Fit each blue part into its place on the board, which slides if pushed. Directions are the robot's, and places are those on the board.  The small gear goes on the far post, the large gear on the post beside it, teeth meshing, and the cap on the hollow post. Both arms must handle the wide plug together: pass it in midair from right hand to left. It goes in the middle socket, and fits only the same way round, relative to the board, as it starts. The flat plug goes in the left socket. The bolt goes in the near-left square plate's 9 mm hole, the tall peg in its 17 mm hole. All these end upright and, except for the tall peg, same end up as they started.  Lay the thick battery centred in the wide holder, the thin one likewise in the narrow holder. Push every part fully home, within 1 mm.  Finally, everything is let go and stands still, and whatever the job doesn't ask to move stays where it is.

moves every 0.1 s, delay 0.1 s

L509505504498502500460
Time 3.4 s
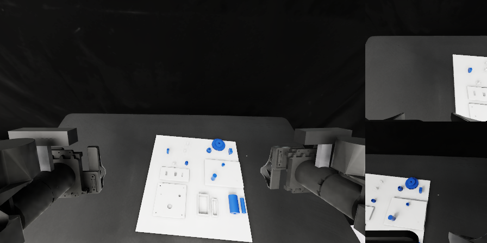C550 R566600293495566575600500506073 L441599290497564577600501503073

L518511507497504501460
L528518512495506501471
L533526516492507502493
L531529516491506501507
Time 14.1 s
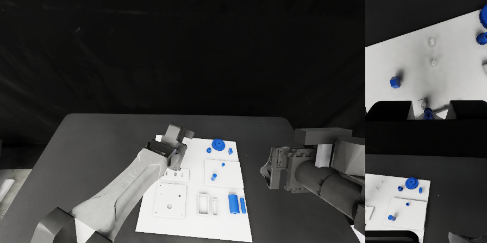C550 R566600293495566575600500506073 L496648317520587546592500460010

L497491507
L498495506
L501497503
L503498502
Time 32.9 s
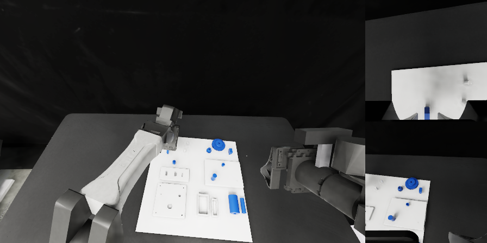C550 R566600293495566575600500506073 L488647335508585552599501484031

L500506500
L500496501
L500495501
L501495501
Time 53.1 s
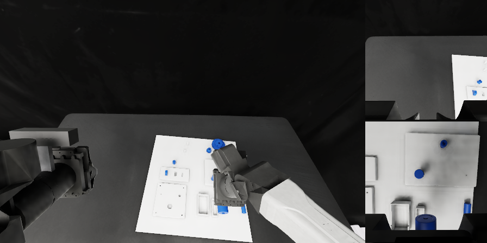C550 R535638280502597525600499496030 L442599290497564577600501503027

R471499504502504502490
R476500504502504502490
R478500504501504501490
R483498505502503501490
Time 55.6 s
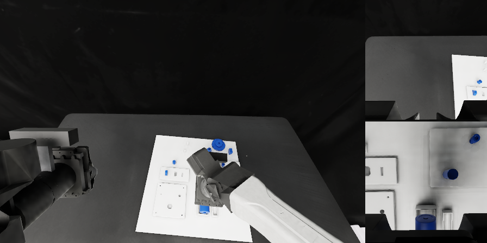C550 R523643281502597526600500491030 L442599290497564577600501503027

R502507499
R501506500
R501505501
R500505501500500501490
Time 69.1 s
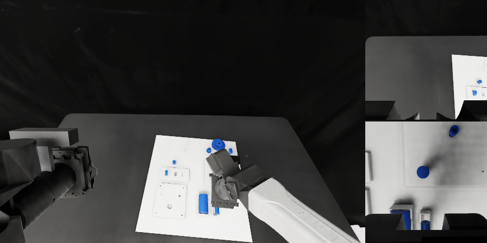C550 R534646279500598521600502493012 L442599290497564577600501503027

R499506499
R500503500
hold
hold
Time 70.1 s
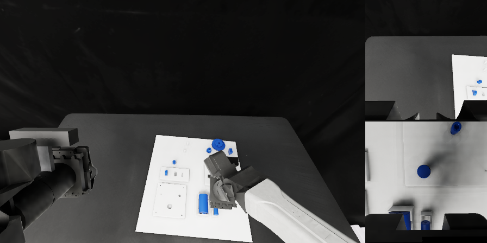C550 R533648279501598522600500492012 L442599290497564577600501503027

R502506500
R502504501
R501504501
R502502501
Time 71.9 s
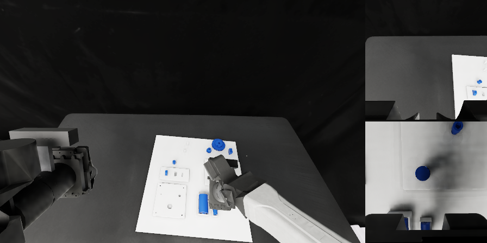C550 R533652280501597526600501492012 L442599290497564577600501503027

hold
hold
hold
hold
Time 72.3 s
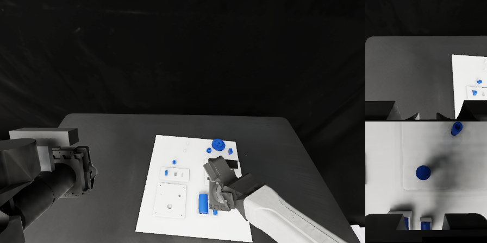C550 R533652280502596527600500492012 L442599290497564577600501503027

hold
hold
R500499500501500501516
R500499500501500501516
R499493501500500500515
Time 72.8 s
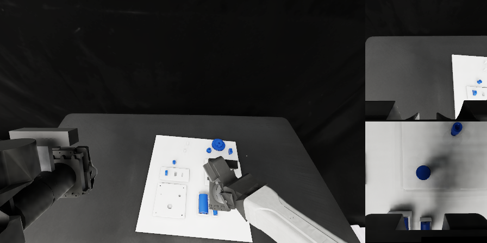C550 R534651280503596528600499492020 L442599290497564577600501503027

R494487502
R494476503499500503500
R494465506500500503500
R493453515503497505536
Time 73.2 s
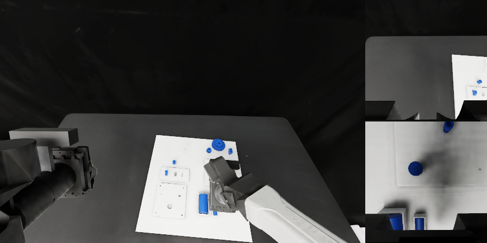C550 R536650278506597525600496491027 L442599290497564577600501503027

R494445520505495505536
R495453530507488505522
R499464537509482505500
R502478539508477504500
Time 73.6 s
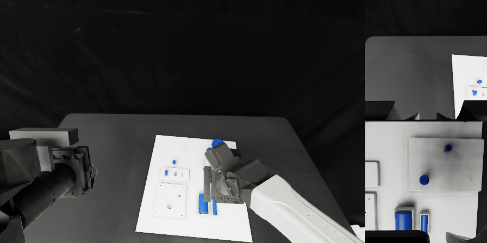C550 R534638284503596528600498496064 L442599290497564577600501503027

R503488536506475502500
R501493526504479501500
R500494522503481501500
R499492522504483502500
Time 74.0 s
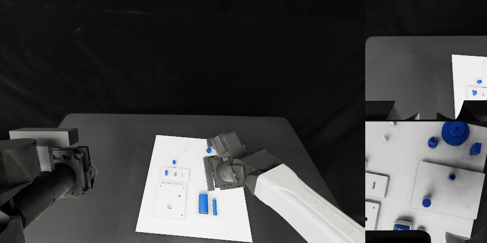C550 R536637293496594533599499516063 L442599290497564577600501503027

R499492525504484502500
R499492520504487502500
R498495517503489502500
R497496514502491502500
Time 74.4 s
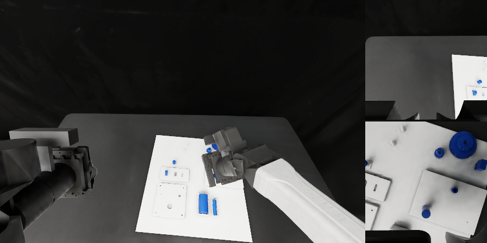C550 R536637298492594534597499526063 L442599290497564577600501503027

R497498514502493502500
R498498514503494502500
R498497514503495502500
R499497511502495502500
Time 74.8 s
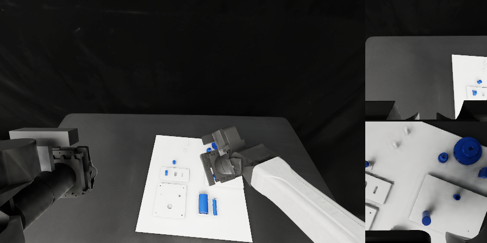C550 R535639301490593536595499531063 L442599290497564577600501503027

R499497508501496502500
R499496507501497502500
R500495506501497501500
R500495505500497501500
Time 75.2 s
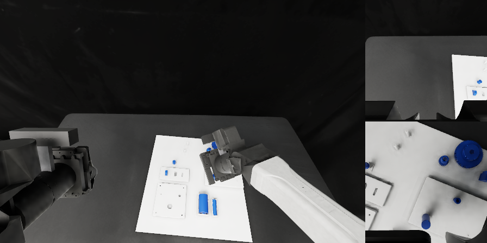C550 R535639301489593536595499532063 L442599290497564577600501503027

R500495505
R500495505
R499495505
R499495504
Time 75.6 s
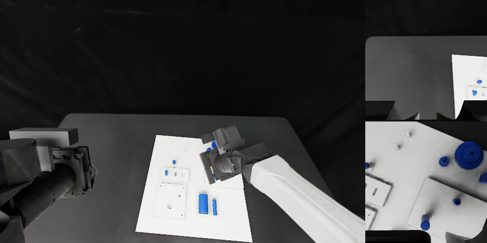C550 R536639302488593536594500533063 L442599290497564577600501503027

R499497502
hold
hold
hold
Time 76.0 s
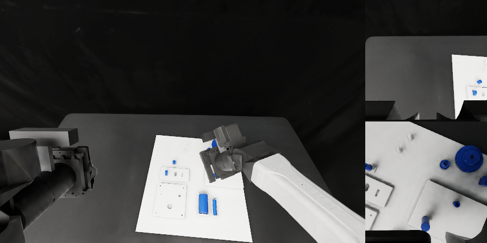C550 R535638303487593536594500534063 L442599290497564577600501503027

hold
hold
R499506501500500500469
R497512501500500500469
R497516501500500500484
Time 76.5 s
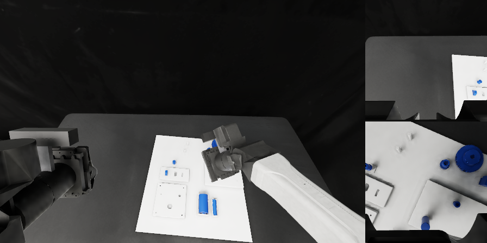C550 R535638303487592536594500535038 L442599290497564577600501503027

R498515498499500500505
R499517494
R499518493
R500520493497500499500
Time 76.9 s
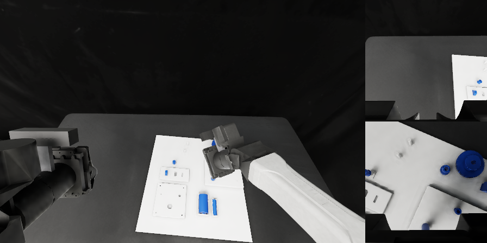C550 R534640306486591538594500535031 L442599290497564577600501503027

R500521492497500499500
R500520492497500499500
R500518492497500499500
R500515491497500499500
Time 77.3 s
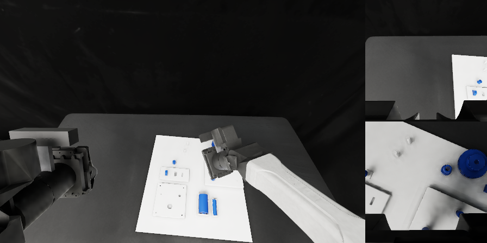C550 R534643306486591538594500535031 L442599290497564577600501503027

R501512491497500499500
R501511491497500499500
R501511491497500499500
R501511491
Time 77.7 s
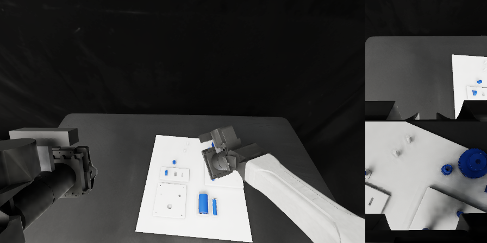C550 R534644306486592537594500535031 L442599290497564577600501503027

R501509493
R500505496
R500502498
hold
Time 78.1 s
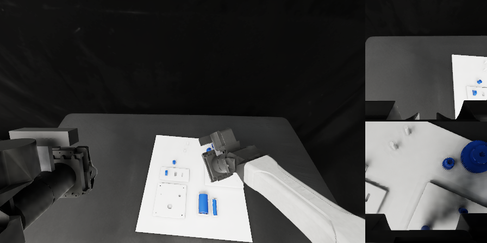C550 R535646304487593535594500535031 L442599290497564577600501503027

hold
hold
hold
R499499500500500500477
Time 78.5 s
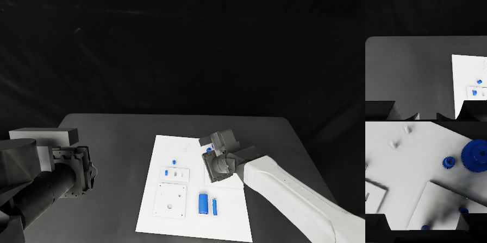C550 R535647304487593535594500535031 L442599290497564577600501503027

R499499500500500500477
R499499501501500500490
R500499501501500500495
R500499500500500500495
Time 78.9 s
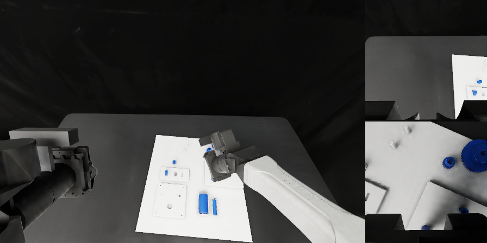C550 R535647304487593535594500535014 L442599290497564577600501503027

R500499500500500500495
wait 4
R499494501
R499490502
R499484502
R499478503
R496468501
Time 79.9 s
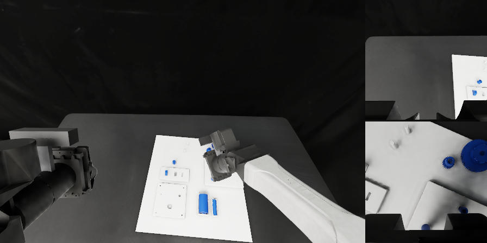C550 R535645304487593534594500535014 L442599290497564577600501503027

R492458500
R480460494502495500490
R467465492504491501490
R462470488504489501490
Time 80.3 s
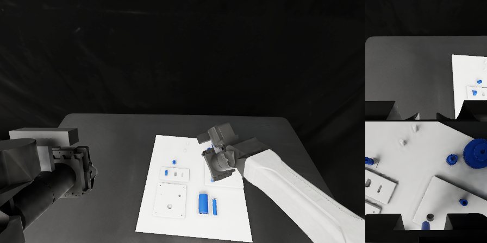C550 R530638300487595529592500539014 L442599290497564577600501503027

R462476485503489501490
R463480486503489501490
R462483486503489501490
R473485492503492501490
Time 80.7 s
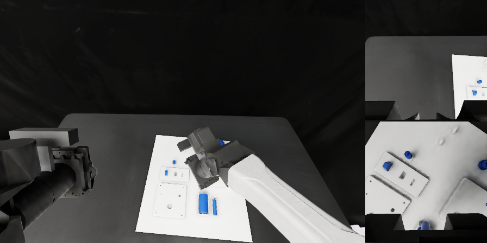C550 R519636293485595525586500551014 L442599290497564577600501503027

R473489491502492500490
R471492489500491499490
R464494485500489499490
R472497490500492499490
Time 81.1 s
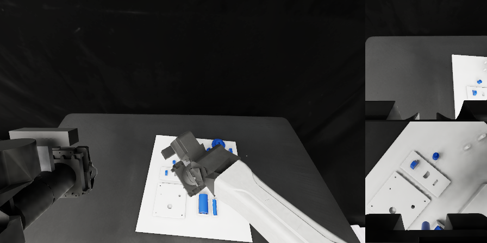C550 R509634288482596523580500560014 L442599290497564577600501503027

R473498489500492499490
R472498490499492499490
R470498490500491499490
R476498493500493500490
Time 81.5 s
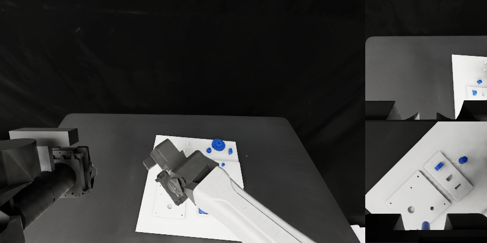C550 R499635281482597519573500569014 L442599290497564577600501503027

R483504496500495500490
R489508500500497500490
R489511501501497500490
R490508500501497501490
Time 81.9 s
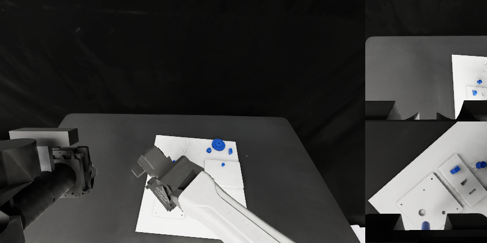C550 R495637280481597518570500572014 L442599290497564577600501503027

R494509499
R499511499
R501514499
R502514499
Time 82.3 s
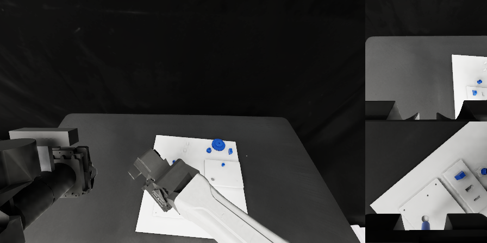C550 R493639280480596519569500572014 L442599290497564577600501503027

R501514499
R501515499
R502512499
R502510499
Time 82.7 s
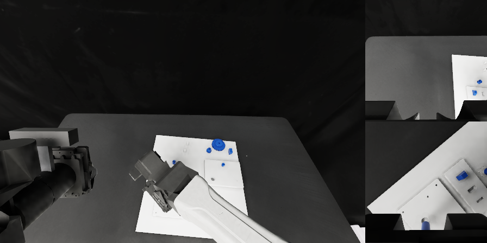C550 R493641280480596519569500572014 L442599290497564577600501503027

R501507499
R501506499
R501506499
R501506500
R501506499
R501504500
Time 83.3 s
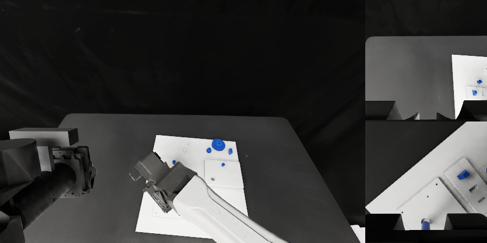C550 R493642280481596518569500572014 L442599290497564577600501503027

hold
hold
hold
R500500500498499497490
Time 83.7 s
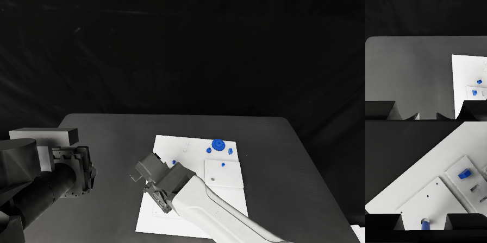C550 R493643279481597518569500573014 L442599290497564577600501503027

R499501499496500495490
R497501501497500496490
R493498505
R494499504
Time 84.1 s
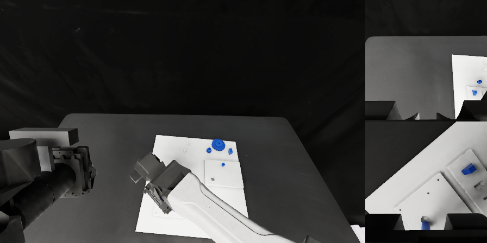C550 R494645278486598513568500573014 L442599290497564577600501503027

R495500504
R495501504
R495501504
R495501504
R495501504
R495501504
R496501503
R496501503
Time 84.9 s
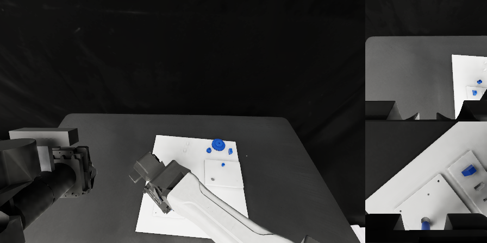C550 R494645279486598513568500573014 L442599290497564577600501503027

R497501502
R498501501
R498501501
hold
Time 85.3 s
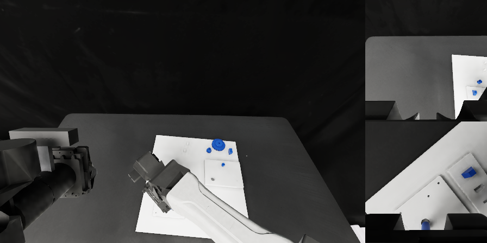C550 R493645279485598514568500573014 L442599290497564577600501503027

hold
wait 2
R499501500
R498501501
R498501501
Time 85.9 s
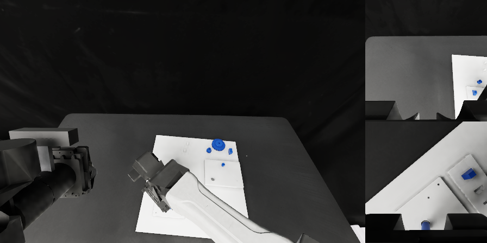C550 R493645280485598514568500573014 L442599290497564577600501503027

R498501501
hold
R499497501
R499497501
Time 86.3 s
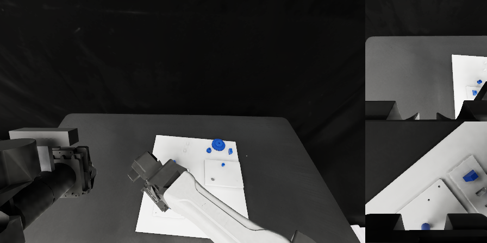C550 R492646280486598514568500573014 L442599290497564577600501503027

R499497501
R499497501
R499497501
R499497501
R500497501
R500497501
R500497501
R500497501
R500497501
R500497501
R501498499502500502490
R502500498503500503490
R504501497503500504490
R505502496504500504490
R504504497503500503490
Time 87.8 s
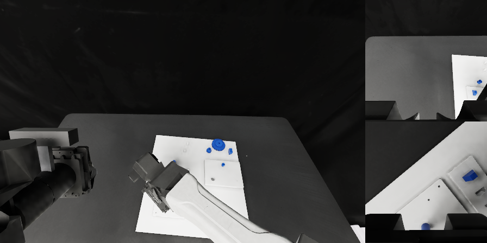C550 R493646280484597516568500573014 L442599290497564577600501503027

R504505497
R503505497
R503504497
R503504497
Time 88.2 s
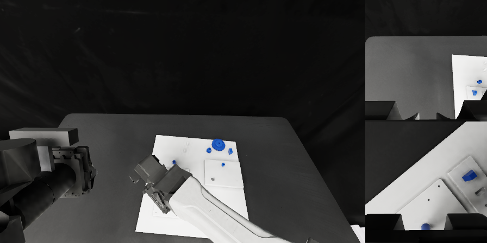C550 R493647280482597517568500573014 L442599290497564577600501503027

R503504497
R503504497
R503504497
R503504497
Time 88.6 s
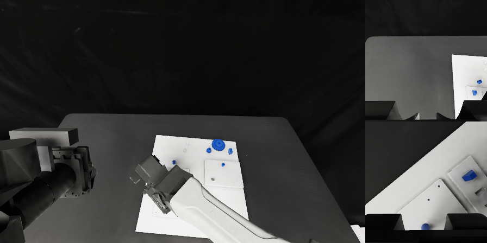C550 R493647280481597518568500573014 L442599290497564577600501503027

R503503497
R503504497
R503503497
R503503497
R503503497
R503503497
R503503497
R503503497
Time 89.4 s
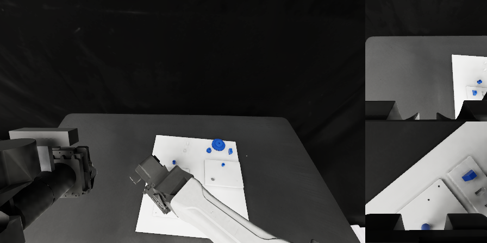C550 R493647280481596518568500573014 L442599290497564577600501503027

R501501499499500499521
R500499500499500499521
R499491501500500500519
R498484502
R500473504
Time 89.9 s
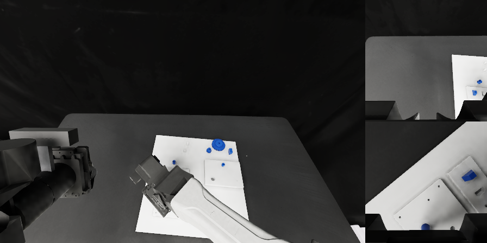C550 R493646280481596518568500573035 L442599290497564577600501503027

R501465507
R513470514502504501500
R525476521503508502500
R531481522502509502500
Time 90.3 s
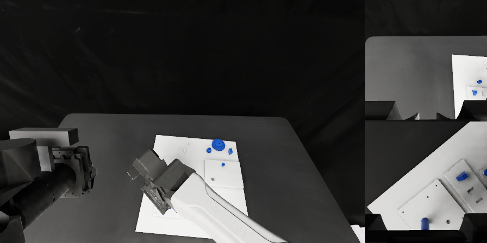C550 R493640281482597518569500572035 L442599290497564577600501503027

R538482523503510502500
R540484520503511502500
R542487519503511502500
R543489520503512501500
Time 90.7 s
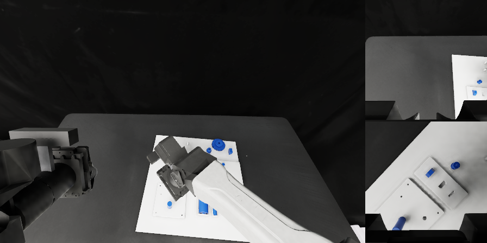C550 R504638289483596522578500563035 L442599290497564577600501503027

R543490521503512501500
R542490520503512502500
R543489520504512502495
R543489519504512501495
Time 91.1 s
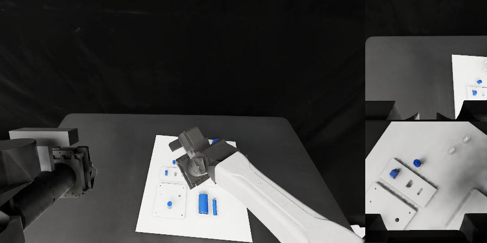C550 R517639298485595526586500551033 L442599290497564577600501503027

R542488519503512501500
R542489519503512501500
R542490520504512501500
R541490520504512502500
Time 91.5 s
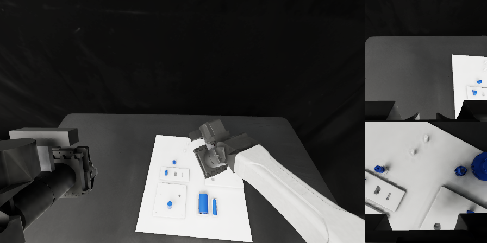C550 R529639305488594531592500538029 L442599290497564577600501503027

R529491511502508501500
R525493509501507501500
R523493509502506501500
R522494511502506501500
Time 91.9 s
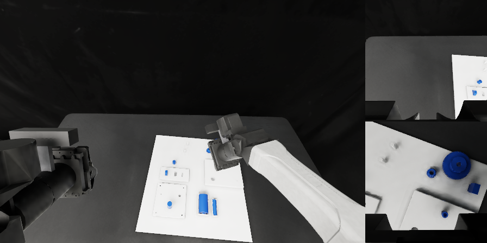C550 R539639311490593534596500528029 L442599290497564577600501503027

R521495510502506500500
R518496509501505500500
R512499507501503500500
R508501507
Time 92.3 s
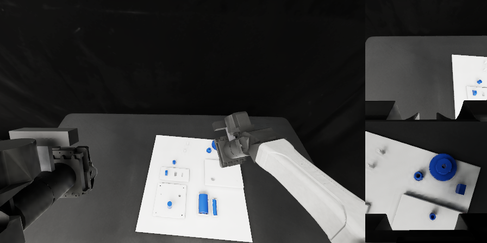C550 R545638313492593537597500523029 L442599290497564577600501503027

R507504506500502500500
R507507504
R508509504
R508509503498502500500
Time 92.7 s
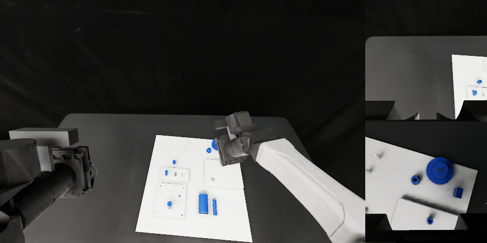C550 R545639316491592538598500522029 L442599290497564577600501503027

R507507501
R506505499
R505503499
R505503499
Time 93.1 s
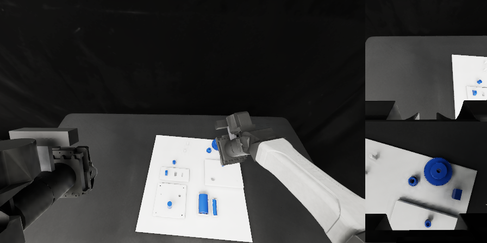C550 R546640316492592538598500521029 L442599290497564577600501503027

R505503499
R504503499
R502501499
hold
hold
